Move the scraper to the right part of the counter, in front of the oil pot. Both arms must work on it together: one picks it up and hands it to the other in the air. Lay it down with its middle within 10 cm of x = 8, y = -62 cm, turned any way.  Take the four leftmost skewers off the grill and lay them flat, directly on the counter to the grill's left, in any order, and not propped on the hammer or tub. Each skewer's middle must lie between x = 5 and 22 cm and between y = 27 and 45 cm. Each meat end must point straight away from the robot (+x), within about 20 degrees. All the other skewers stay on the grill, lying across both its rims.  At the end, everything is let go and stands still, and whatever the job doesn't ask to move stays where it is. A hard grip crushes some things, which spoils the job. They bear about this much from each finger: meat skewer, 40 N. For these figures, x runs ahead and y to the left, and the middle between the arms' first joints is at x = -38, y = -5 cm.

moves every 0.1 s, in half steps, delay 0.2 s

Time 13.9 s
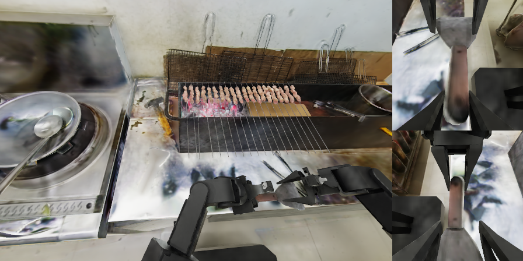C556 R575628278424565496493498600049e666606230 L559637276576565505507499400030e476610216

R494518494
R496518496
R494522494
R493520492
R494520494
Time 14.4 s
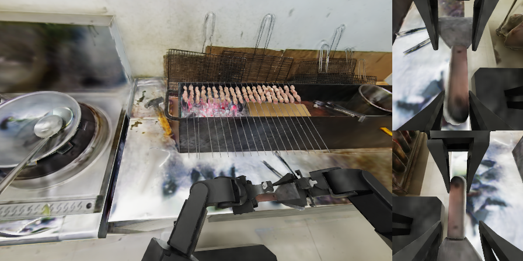C556 R573633277424565496493498600049e662608229 L559637276576565505507499400030e476610216

R498518496
R502516496
R504512496496502500460
R504508496498502500460
R502504496498502500464
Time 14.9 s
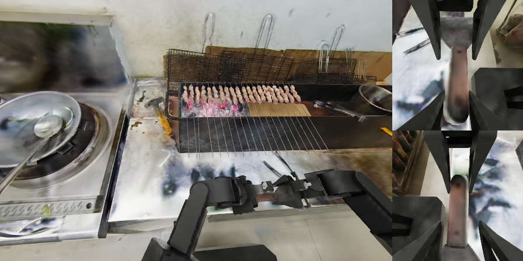C556 R571636277424565495492499600042e661609229 L559637276576565505507499400030e477610216

R502502496498502500475
R502502498498502502475 L500500496
R502502498498502500475
R502504498
hold
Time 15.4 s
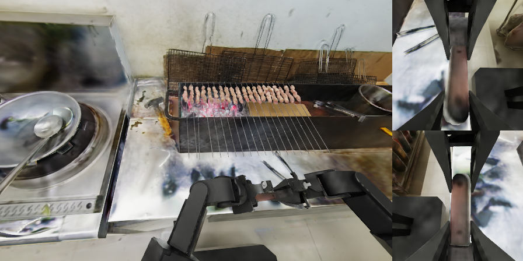C556 R571636276424565495492499600026e661610228 L559637276576565505508499400030e477610216

hold
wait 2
L500500498500500500521
L500498500500500500521
L500498500500500500519
R500496502
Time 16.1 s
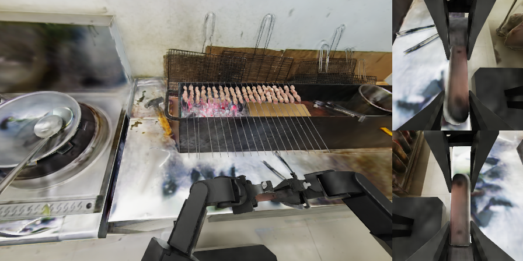C556 R571637276424565495493500600026e661610228 L559637276576565505507499400038e477610216

R500496502
R500496502
hold
R526498504 L488488499
R550500507 L476476498
R575504517500512500490 L456464499502498502473
R599512526500522496490 L436458504502496504473
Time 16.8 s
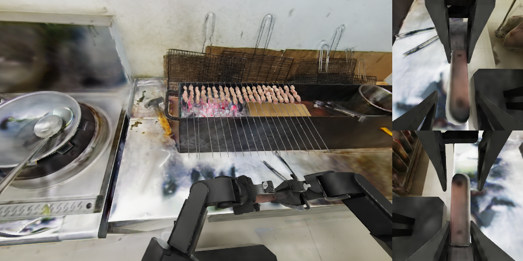C556 R572636275424564493492500600026e662610227 L560635275577563504506499400049e476610216

R599516522500528496490 L433454508502484506484
R591514520500528496490 L439454510502472506500
R585506519500528496490 L448450501504472504500
R589506524502528496490 L446456495502470504500
R589506522502528496490 L446456495500470502500
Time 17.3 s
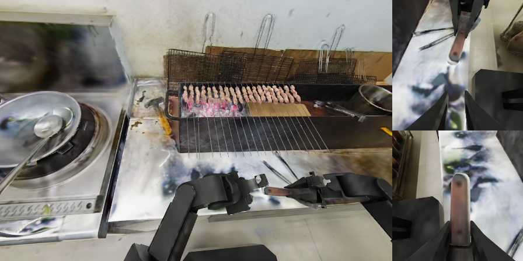C556 R589638281423563507510501599026e670608219 L550624276575564513519498402021e467605212

R589508522500528496490 L446452495502470502500
R587504520502528496490 L444454496502470504500
R589504522502528494490 L446454495500472502500
R589506520500528496490 L446452497500472502500
R587504522502528496490 L446454499502470504500
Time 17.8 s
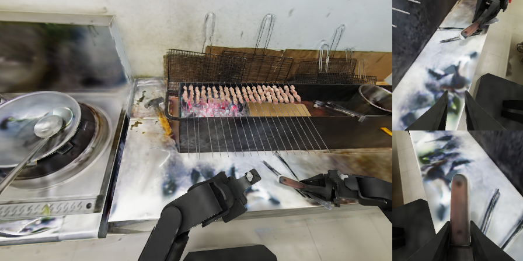C556 R607640287427563526534501594026e677607209 L539613276569566531544497410021e461604203

R591508522500528496490 L446454499502470504500
R593510520498528494490 L448454499502470504500
R595512522498530494490 L444456504502470504500
R595510522500528496490 L445456509502470504500e466468492
R595512520498528496490 L443462516500468506500e462460500
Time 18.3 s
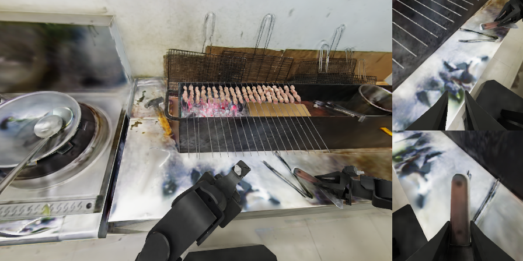C556 R623641292435563543555501583026e681606202 L529602277558566547565496424021e458603197

R597512522498530494490 L443464520501472510500
R597510522498530496490 L456464529504474506500
R595510520498528496490 L456466535504474504500
R597510520498530496490 L457470543504472504500e480468529
R597508520498530496490 L459470549504470504500e480464537
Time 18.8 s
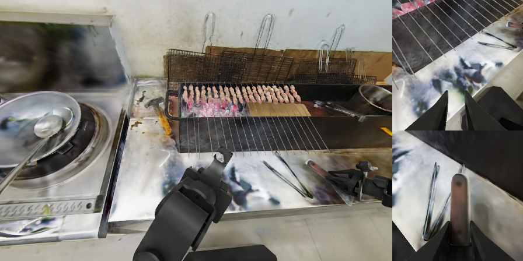C556 R641643298447563557573501568026e682605197 L518596281543569558582496443021e454598198

R595510518498528496490 L461484548499474508500
R595510518498528494490 L461492550500474506500
R597508518498530494490 L464500556498472504500e499482540
R597504520498530496490 L474504558498472500500e503480546
R595504522498530496490 L472504558498472504500
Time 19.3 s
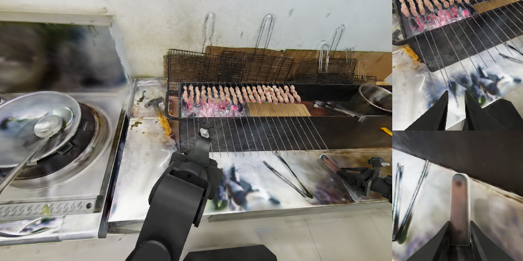C556 R659646304462564567588501548026e682605196 L510590291527569567593498464021e453594205

R595504522500530496490 L468506558498472504500
R590496528502528498490 L478506561498474502500
R588498528500528498490 L476506559496472500500e513480551
R587508526500530498490 L474506558498470500500e509474553
R585516523502530498490 L470506558498472506500
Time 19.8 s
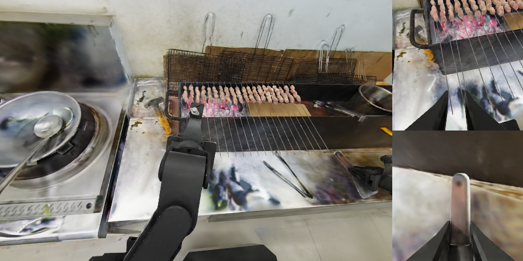C556 R678649308480565573597501526026e682605197 L504591303510570571599499487021e456593215

R553512513500518498490 L478508539498482504500
R539520511498510500490 L490518531498488500500
R535526512500506500490 L486524529498488502500e501486518
R539532513498508500490 L484526531498488502500e501482522
R526524504 L487514521498494504500
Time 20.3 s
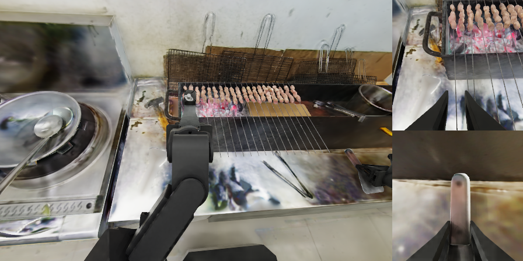C556 R692652312493564577600500509026e682605201 L501592313498570571600499503021e458590223

R518522503 L483514513498494502500
R514518505 L487516511
R514518507 L487520509
R514516503 L492520507e492488503
R512512503 L494522506e492486503
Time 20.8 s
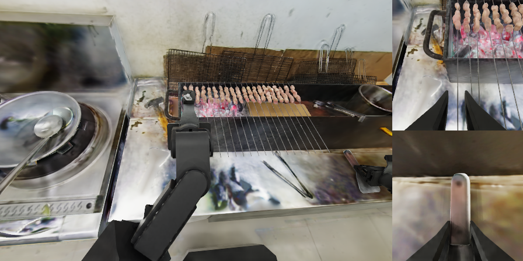C556 R696658313495564577600500507026e682604205 L500595316495570572600500506021e459588226

R512512505 L488518505
R512512505 L475508508500494502500
R514510505 L475510508498494502500
R510506503500500498525 L480510505
R508502503500500498525 L480508505
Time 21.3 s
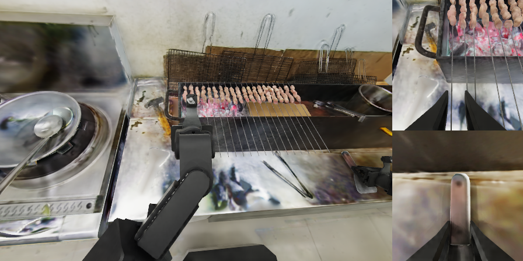C556 R697662314495564577600501507026e682603207 L502599317497570571600499505021e459588226

R508500499498500498523 L484504503
R508500501498500498505 L484506503
R506498500 L484504503
R506498500 L484504503
R506498500 L486502503
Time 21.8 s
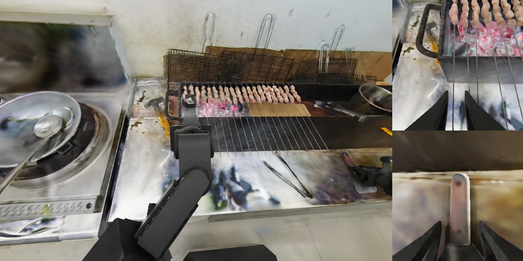C556 R697663314495564577600500507049e682603208 L501600317496570571600499506021e459588226

R506498500 L488500501
R506498500 L490498501
R506498498 L494498502
R506498498
R506496500
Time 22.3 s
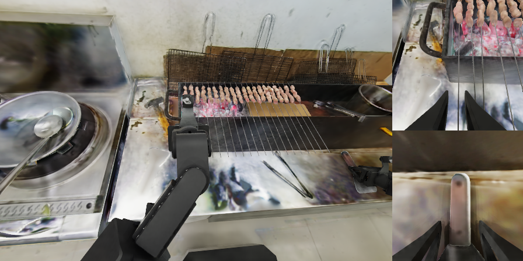C556 R697663314495564577600500507049e682603209 L500600317495571570600500507021e458588226

R506498498
R506496500
R504498500
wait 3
L504500500
L508502501500502500500
L508504501
L506504500
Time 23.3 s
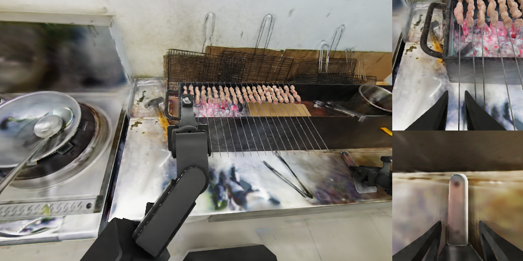C556 R698663314495564577600500507049e682603209 L500600317495571570600500507021e458588226

L506510498
L506514498
L506524496e498502496
L506528496e498504496
L502530496
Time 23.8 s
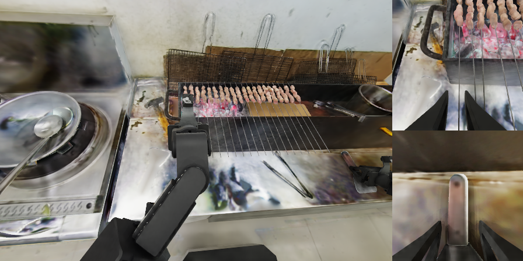C556 R698663314495564577600500507049e682603209 L500600318495570571600500507021e458588226

L496528498
L498528494498500500485
L503524490496500500485
L503516492496500500493
L502512494
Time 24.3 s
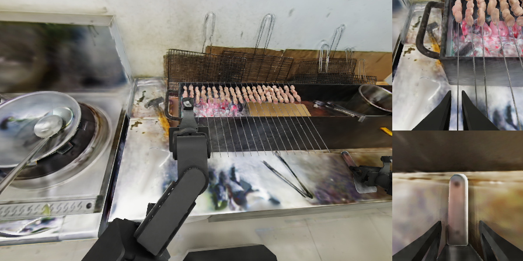C556 R698663314495564577600500507049e682603209 L500603319495569572600500507008e458588226

L502512494
L502512494
L502512494498500500496
L502510494
L502510494
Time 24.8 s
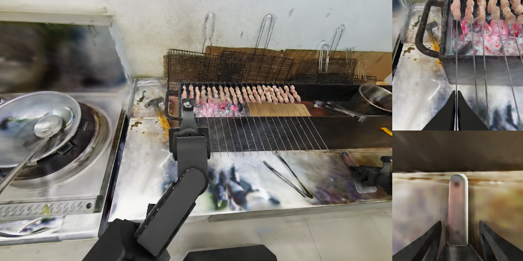C556 R698663314495564577600500507049e682603209 L500604319495569572600500507002e458588226

L504510494
L504508496
R500472498 L502492496
R500450498 L500480498
R498442504506498500500 L500478500
